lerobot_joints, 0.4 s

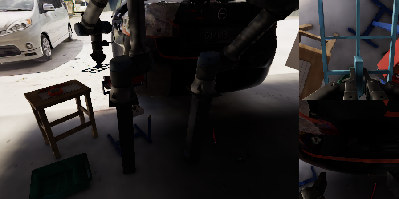R joints -72 -55 -112 -76 81 15, 381 -311 1031, 49 -1 -87, -1 -100 1, 88. L joints -55 -93 -126 -54 94 69, 403 393 686, -8 3 -100, -57 -82 3, 12. Camera -888 276 1096, 85 -18 -49, -20 -98 0
{"right_j1.pos": -72.5, "right_j2.pos": -54.7, "right_j3.pos": -111.9, "right_j4.pos": -75.6, "right_j5.pos": 81.1, "right_j6.pos": 14.8, "right_grip.pos": 100, "left_j1.pos": -55.3, "left_j2.pos": -92.9, "left_j3.pos": -125.9, "left_j4.pos": -53.9, "left_j5.pos": 93.9, "left_j6.pos": 68.7, "left_grip.pos": 14}

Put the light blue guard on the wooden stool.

{"right_j1.pos": -72.5, "right_j2.pos": -54.7, "right_j3.pos": -111.9, "right_j4.pos": -75.6, "right_j5.pos": 81.1, "right_j6.pos": 14.8, "right_grip.pos": 100, "left_j1.pos": -42.8, "left_j2.pos": -114.8, "left_j3.pos": -115.2, "left_j4.pos": -40.6, "left_j5.pos": 90.9, "left_j6.pos": 50.3, "left_grip.pos": 0}
